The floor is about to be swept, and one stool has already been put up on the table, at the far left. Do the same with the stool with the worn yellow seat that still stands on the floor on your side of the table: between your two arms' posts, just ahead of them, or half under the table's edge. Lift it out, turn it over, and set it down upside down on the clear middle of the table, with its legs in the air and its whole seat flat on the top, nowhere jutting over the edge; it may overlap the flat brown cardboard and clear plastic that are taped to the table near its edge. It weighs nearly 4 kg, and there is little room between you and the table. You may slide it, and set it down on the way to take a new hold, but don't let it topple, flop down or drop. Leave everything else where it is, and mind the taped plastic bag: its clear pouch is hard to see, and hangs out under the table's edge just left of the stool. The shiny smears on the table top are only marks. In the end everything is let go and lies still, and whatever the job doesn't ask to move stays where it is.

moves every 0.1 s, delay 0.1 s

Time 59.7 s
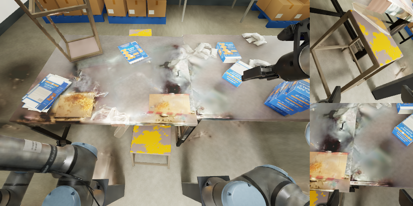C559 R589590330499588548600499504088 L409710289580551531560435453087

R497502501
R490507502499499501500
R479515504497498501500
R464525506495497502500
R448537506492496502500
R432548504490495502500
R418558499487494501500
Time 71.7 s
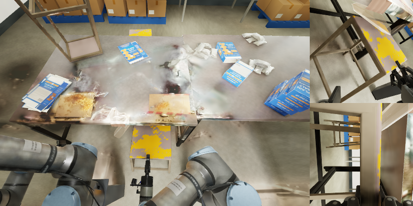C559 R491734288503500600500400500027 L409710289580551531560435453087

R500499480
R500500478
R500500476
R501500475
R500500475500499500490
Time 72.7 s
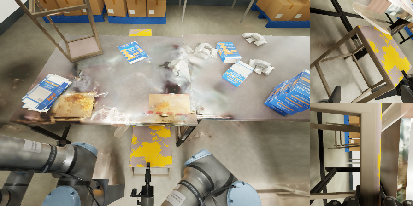C559 R491734276501500600500400500027 L409710289580551531560435453087

R500499475
R500499475500498500490
R500499480
R500499480
R500499480
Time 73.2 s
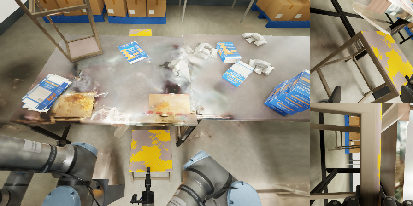C559 R491734269499501600500400501027 L409710289580551531560435453087

R500499478
R500499476501499500490
R500500475
R500499474501498500490
R500500480
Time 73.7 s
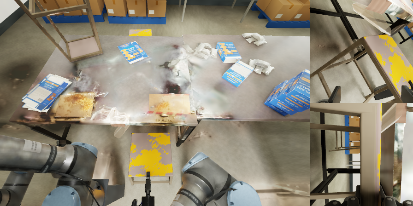C559 R491734263498500600500400500027 L409710289580551531560435453087

R501500481
R501500481
R501499479
R501499477500499499490
R501499476
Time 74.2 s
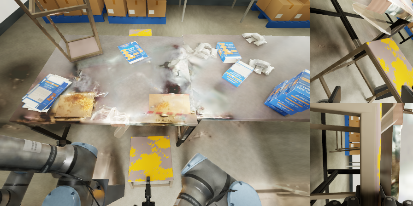C559 R491734256497500600500400500027 L409710289580551531560435453087

R501499475500498499490
R500499480
R500499480
R500500480
R500500478
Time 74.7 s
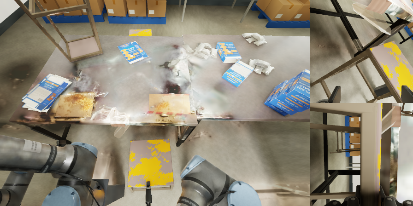C559 R492734250496500600500400500027 L409710289580551531560435453087

R500500476500499500490
R501500475
R501500475500498500490
R501500480
R500500486501499500538
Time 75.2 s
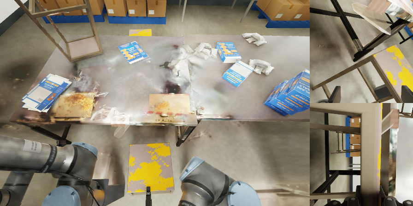C559 R492734243495501600500400501027 L409710289580551531560435453087

R500500492501499500538
R500499496501500500538
R500499498501500500538
R500500499500500500537
R500501499500500500521
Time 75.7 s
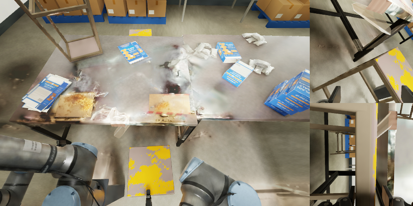C559 R492734241494500600500400500051 L409710289580551531560435453087

R500501499500500500507
hold
hold
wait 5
R501500495500500500523
R501501489500500500523
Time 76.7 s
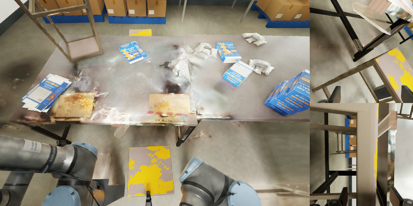C559 R492734240494500600500400500066 L409710289580551531560435453087

R502501486500500500523
R503502482500500500523
R504502480500500500515
R503502482
R505503481499500507500
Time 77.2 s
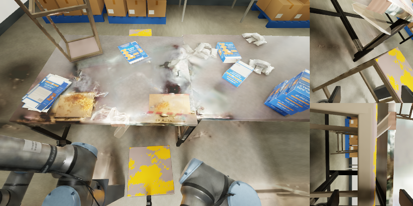C559 R493734236494500600500400500088 L409710289580551531560435453087

R506504481499499513500
R505503484499499514500
R507504483499499518500
R508505483499500521500
R507505486499500518500
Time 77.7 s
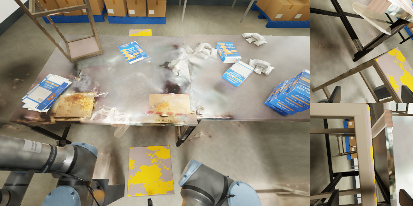C559 R494735231493500600511401501088 L409710289580551531560435453087

R509506486499500520500
R511508486499500521500
R509507488499500518500
R511508488499500519500
R512509488499499520500
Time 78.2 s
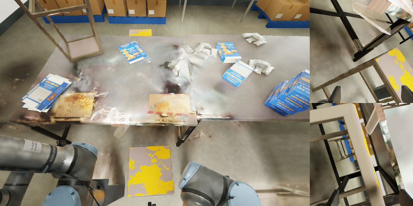C559 R497737226493499600531405502088 L409710289580551531560435453087

R511508490499499518500
R513509490499499519500
R514511490499500520500
R513510492499500518500
R515511492499500519500
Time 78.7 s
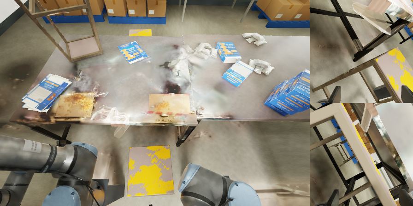C559 R501740223493499600549413503088 L409710289580551531560435453087

R516512493499500520500
R515512493499500519500
R516513494499500519500
R517513495499499519500
R518513495499499519500
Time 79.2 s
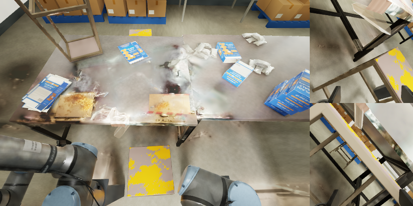C559 R505743221493498600566425503088 L409710289580551531560435453087

R519514496499499519500
R519515497499500519500
R519515497499500519500
R515512498499500515500
R516512499499500514500
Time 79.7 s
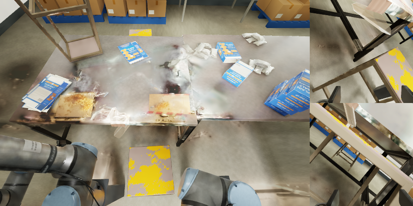C559 R511747220493498600579439504088 L409710289580551531560435453087

R516513499499500514500
R518514499499500515500
R516513500499500514500
R517513500499499514500
R517513501499499514500
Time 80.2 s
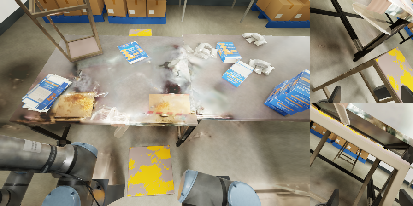C559 R516751220493497600587452505088 L409710289580551531560435453087

R518514501499499514500
R518514501499500514500
R518514502499500514500
R517513502499500513500
R516513502499500512500
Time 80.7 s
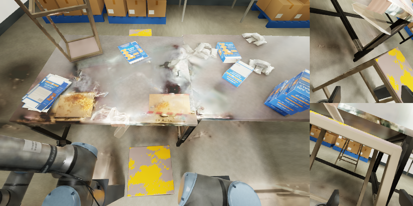C559 R521755220493497600593465506088 L409710289580551531560435453087

R515512502500500511500
R513511502500500510500
R512510502500500509500
R509508501500500507500
R508507501499500506500
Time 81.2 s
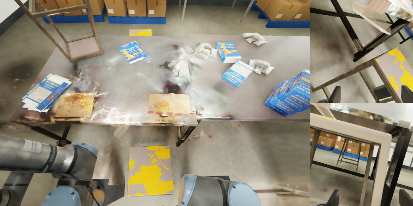C559 R526758221493496600597476506088 L409710289580551531560435453087

R508506501499500505500
R508506501499500505500
R507506501500500505500
R507505502500500505500
R506505501500500504500
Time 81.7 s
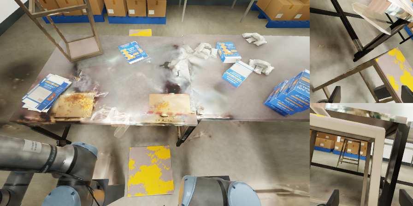C559 R528760221494497600598481506088 L409710289580551531560435453087

R506505501499500504500
R505505501499500503500
R505504501499500503500
R504504501
R504503501500500503500
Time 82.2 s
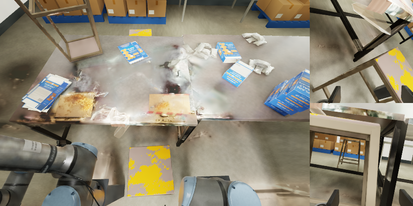C559 R530761222494497600599485506088 L409710289580551531560435453087

R503503501
R503503501
R503503500500500502500
R503503500500500502500
R504503500500500503500
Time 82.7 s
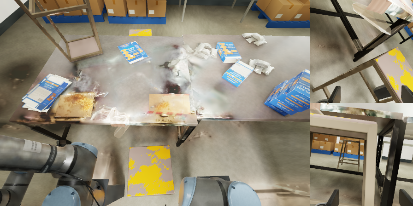C559 R531762222494496600599487506088 L409710289580551531560435453087

R504503500
R504503501
R503503501499500502500
R503503500
R502502500
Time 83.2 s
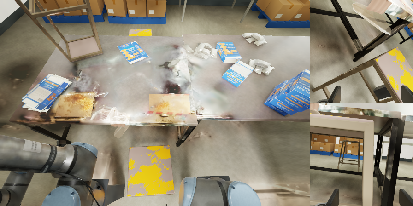C559 R532762222494496600599490506088 L409710289580551531560435453087

R501502500
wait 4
L500501501501501499500
L499503503504504498500
L497508506509507496500
L496514511515512494500
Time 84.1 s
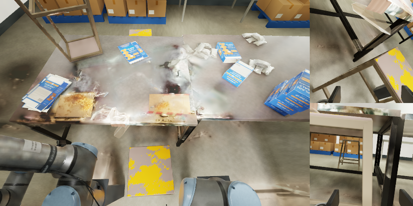C559 R532763222494497600599491506088 L409710289581551531559436451087

L496522516521516492500
L498531520526519489500
L502541524531521487500
L508552527534522484500
L517563529537521482500
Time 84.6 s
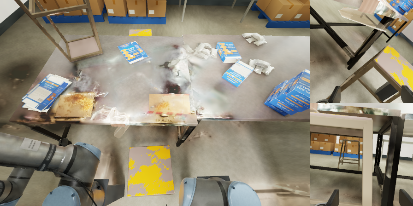C559 R532763222494497600599491506088 L408718294589536526543444429087

L527572529538520480500
L538580527539518479500
L549585522538516479500
L559587517537513478500
L566586510534510479500
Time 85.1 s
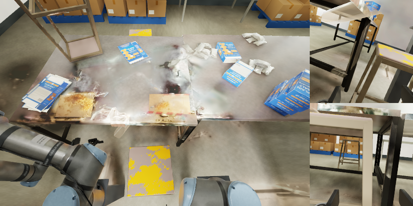C559 R532763222494497600599491506088 L416739303598509515517472405087

L570582503531507480500
L570575497527505481500
L565565492522503484500
L556553490517502487500
L543538491512501490500
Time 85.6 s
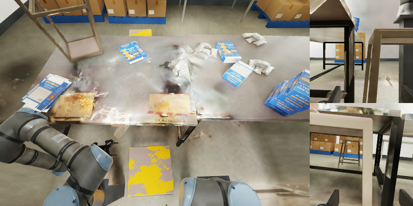C559 R532763222494497600599490506088 L436763304599485506506501400087

L528524493508501494500
L517513496504500496500
L508507498
L504503499
L502501500
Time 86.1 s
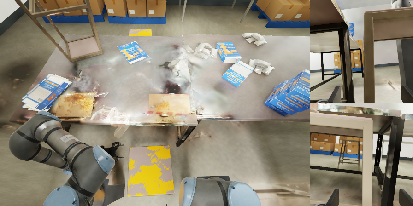C559 R532763222494497600599490506088 L444770302597478504506509401087

hold
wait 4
R500499506 L505499500
R500499512 L511498500
R500499517 L517497500
R500499520 L520496500
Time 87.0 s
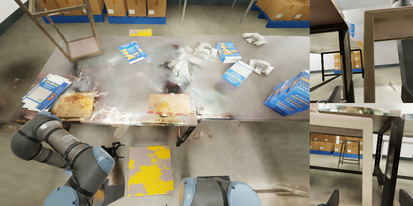C559 R532763223494497600599490506088 L446770302597477504506508401087

R500499517 L517497500
R500499517500500501488 L517497500500501500487
R499499516500500501488 L516497500501501500487
R499499516500500500488 L515497500501501500487
R499499516 L515497500
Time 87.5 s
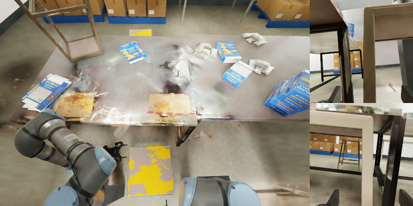C559 R532763228494497600599491506085 L451769302597477504506508401081

R500500515500500500494 L514497500
R500500514 L513497500
R500500512 L511497500
R500500511500500500480 L510498501500500501481
R500500510500500500480 L509498501500500501481
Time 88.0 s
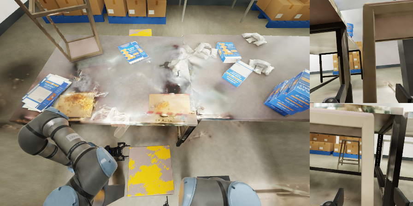C559 R532762233494497600599491506076 L455768302597477503505509401074

R500500509500500500480 L508498501500500501481
R500500509 L507498501
R499500508501500500487 L507498501
R499500507 L506498501
R499500507 L505498501
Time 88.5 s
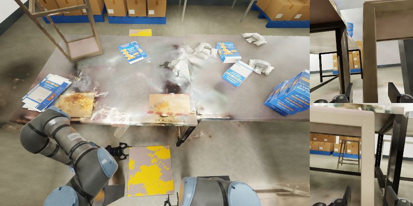C559 R532762235494497600599491506056 L458768302597477503505509401055

R500500506 L505499501
R500500506 L504499500
R500500505 L504499500
R500500505 L504499500
R500500505 L504499500
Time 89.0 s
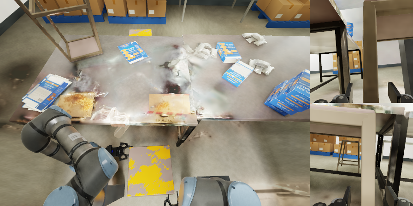C559 R532762237494496600599491506055 L460767302597477503505509401055

R500500505 L503499501
R500500505 L503499501
R500500505 L503499501
R500500504 L503499501
R500500504 L503499501
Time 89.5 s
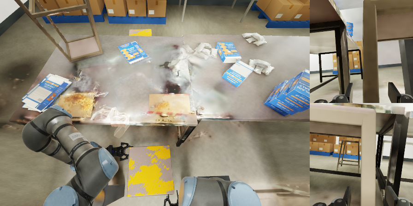C559 R532762238494496600599491506055 L461767302597477503505509401055

R499500504 L503499501
R499500504 L503499500
R500500503500500500480 L502499500500500500479
R500500502500500500480 L501500500500500500479
R500500501500500500480 L500500501500500500479
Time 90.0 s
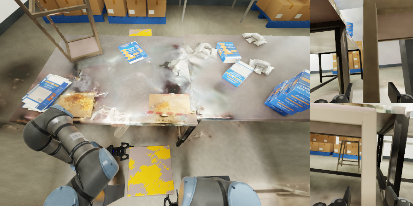C559 R532762239494496600599491506055 L462767302597477503505509401055

hold
R500500501500500500488 L500500500500500500495
hold
hold
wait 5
R500500500500500500465 L500500500500500500465
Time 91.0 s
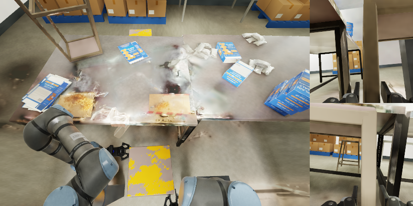C559 R532762239494496600599491506036 L462767302597477503505509401035

R500500500500500500465 L500500500500500500465
R500500500500500500465 L500500500500500500465
hold
R500500500500500500473 L500500501500500500478
R501500500500501500479 L500500501500500500478
